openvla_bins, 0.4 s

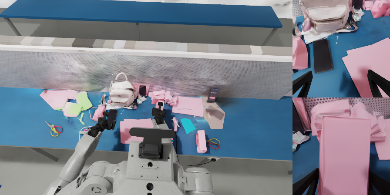R 115 106 1436, 11 -34 93, 98 18 -5, 71. L -289 184 1284, 28 -24 93, 94 25 -22, 89. Camera 1376, 1 -56 -83

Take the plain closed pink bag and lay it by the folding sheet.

99 136 91 134 45 123 83 167 119 120 126 201 104 254
